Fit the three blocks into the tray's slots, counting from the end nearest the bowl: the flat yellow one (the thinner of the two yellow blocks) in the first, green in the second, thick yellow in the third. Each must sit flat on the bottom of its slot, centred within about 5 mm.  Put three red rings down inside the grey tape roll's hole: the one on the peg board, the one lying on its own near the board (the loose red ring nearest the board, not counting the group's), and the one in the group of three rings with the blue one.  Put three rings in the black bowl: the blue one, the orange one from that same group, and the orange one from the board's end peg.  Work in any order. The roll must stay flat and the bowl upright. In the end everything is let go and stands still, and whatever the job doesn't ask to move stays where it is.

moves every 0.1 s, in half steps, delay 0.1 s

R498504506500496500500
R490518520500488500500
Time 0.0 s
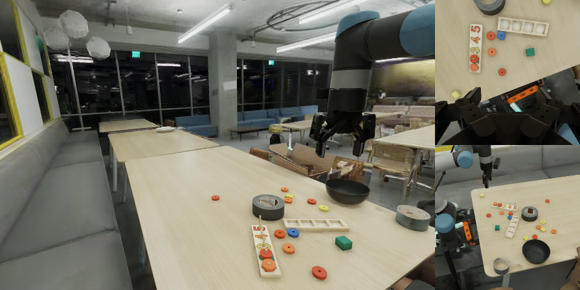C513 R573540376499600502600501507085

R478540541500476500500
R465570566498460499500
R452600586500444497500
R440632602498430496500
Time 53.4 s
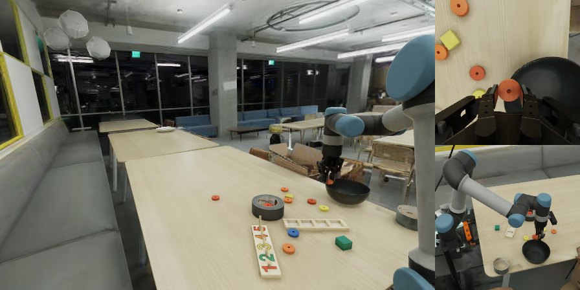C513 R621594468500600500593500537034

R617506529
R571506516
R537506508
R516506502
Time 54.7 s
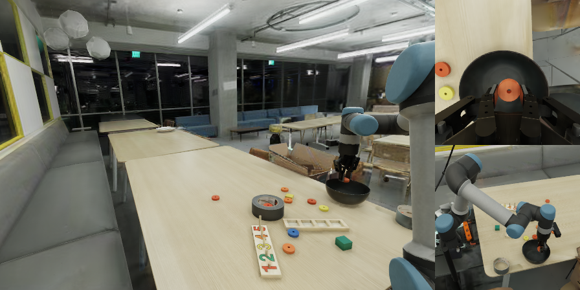C513 R639595472500600499593500537034

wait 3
R500510500
R500520500
R500530500
R500538500
R499544502
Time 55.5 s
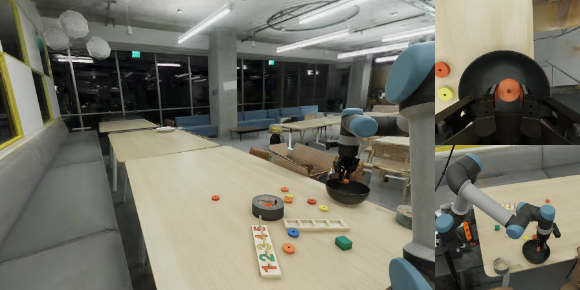C513 R638597472500600499593500537034

R499546502
R499548502
R498548499
R498546499
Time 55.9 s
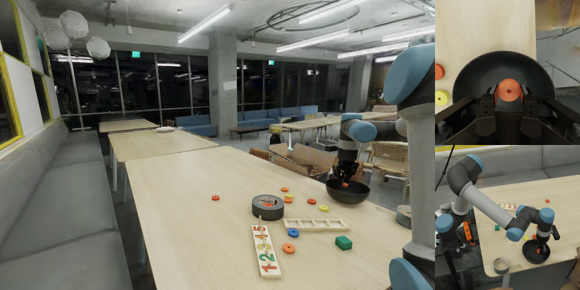C513 R638602472500600499593500537034

R500544500
R500540500
R500536500
R500530500
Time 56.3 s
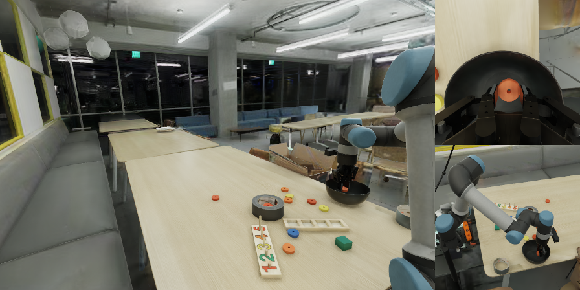C513 R638607472500600499593500537034

R500526500
R500518500
R500512500
R500508500500502500514
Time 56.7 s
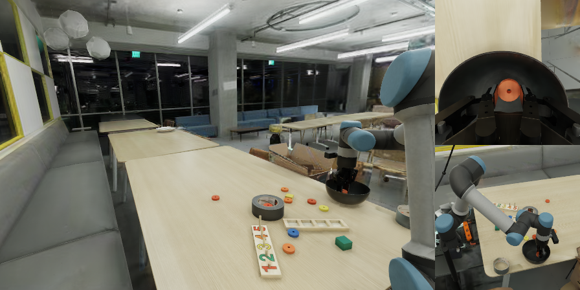C513 R638610472500600499593500537034

R500506500500502500508
R500500500500502500508
R500496500500500500508
R500486500500500500508
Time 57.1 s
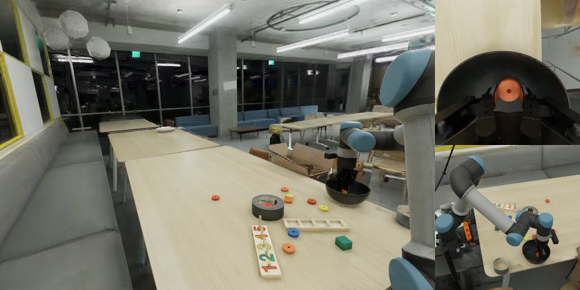C513 R638610472500600500593500536039

R500476500
R500466500
R500458503
R500454503
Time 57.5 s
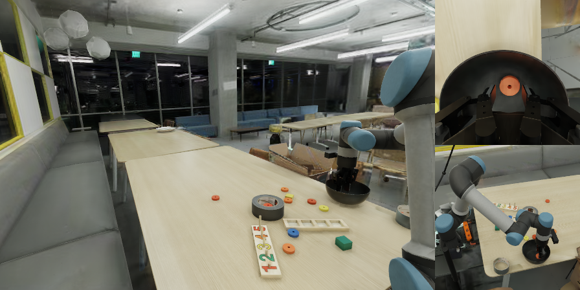C513 R638609472500600499593500536042

R500450503
R500450503501500498509
R500450503501500498509
R500450503503500500509
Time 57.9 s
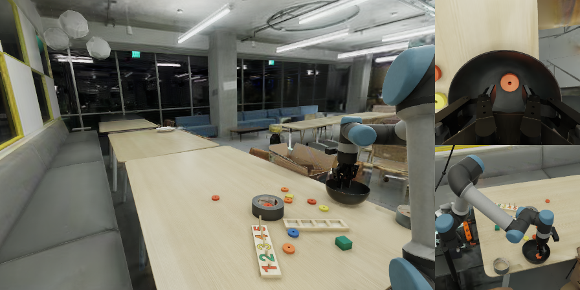C513 R638604472500600499593500536042

R500450503502500501509
R500458503502500501505
R500468503
R502478504
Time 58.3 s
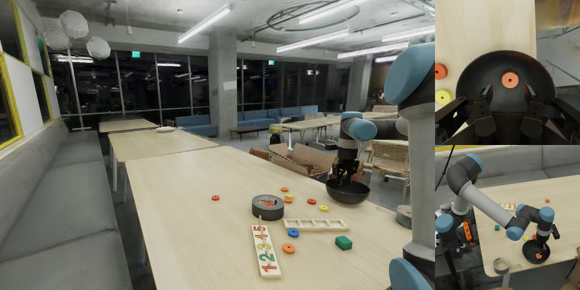C513 R638599472500600499593500536050

R503484502
R503488502
R503494502
hold
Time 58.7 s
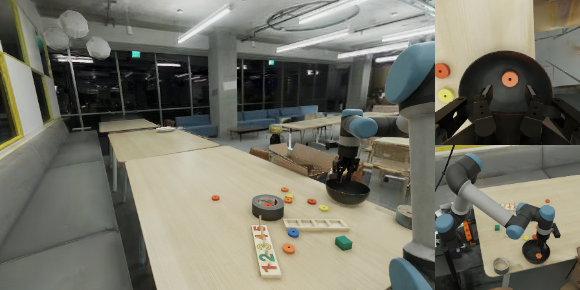C513 R638597472500600500593501536051

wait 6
R498504499
R500504497
R500504497
R479502491
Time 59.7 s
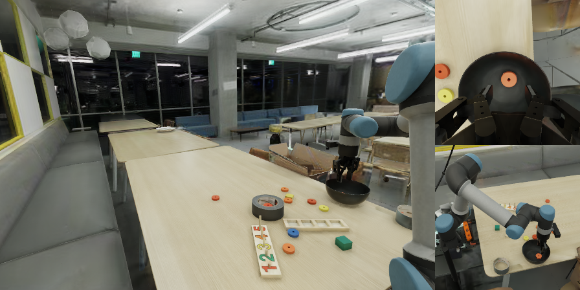C513 R638597473500600500593500536051

R422500473
R341496441
R255494393
R284492403
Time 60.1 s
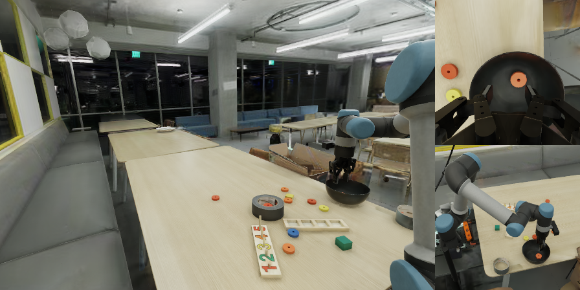C513 R630597469500600499593501536051

R237494357
R303494385
R263498332
R322498364
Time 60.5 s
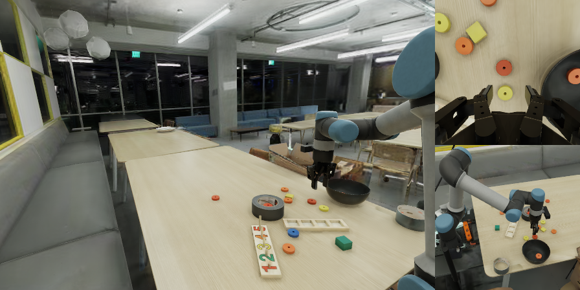C513 R601597455500600499593501536051

R288502306
R342500344
R319506292
R368504336
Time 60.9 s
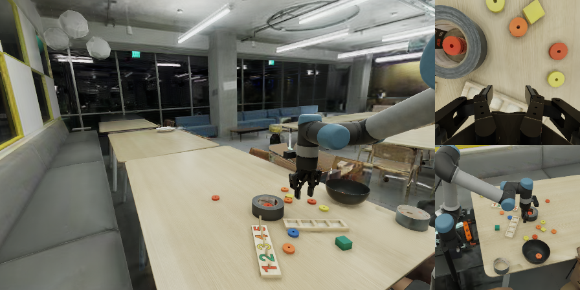C513 R577598436500600499593500536051

R360510295
R368512274
R400510315
R415512322
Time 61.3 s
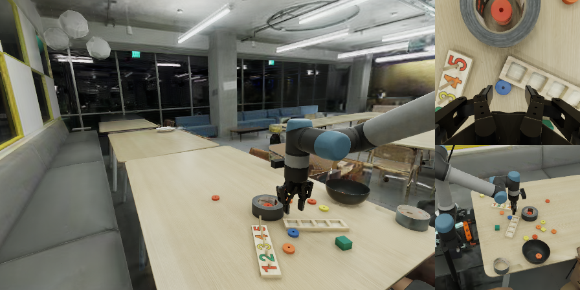C513 R560599412500600499593500536051

R441510359
R461506402
R476502439
R487500467
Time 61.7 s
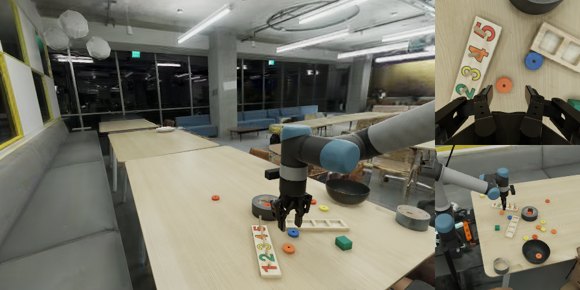C513 R552601394500600499593500536051

R494498485
R496496492
R500496497
hold
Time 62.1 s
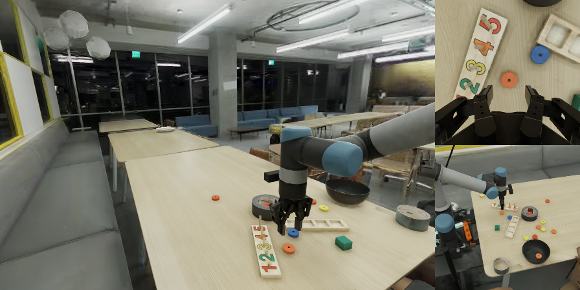C513 R551601391500600500593500536051

hold
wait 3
R502512501
R500522500
R500532500
